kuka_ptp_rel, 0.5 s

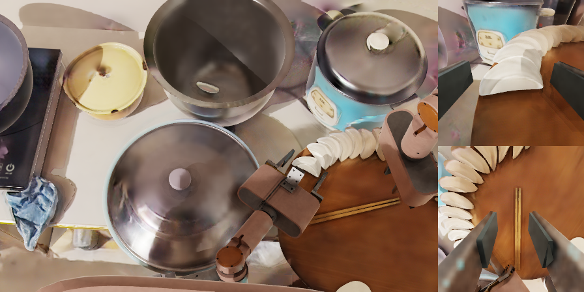R joints 140 -73 -115 -106 34 144 108, 369 -323 258, 5 -17 -98, -96 -28 0, 32. L joints -87 -108 160 -72 69 41 -68, 425 -173 157, 78 -53 -35, -56 -83 1, 77. Camera 60 -11 1066, 40 3 -91, 7 -100 0

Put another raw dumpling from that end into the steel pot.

R: GRIP(31.9)
L: PTP_REL {A1 -0.62, A2 -0.04, A3 0.10, A4 1.20, A5 0.37, A6 -0.14, A7 -1.50}
L: GRIP(75.0)
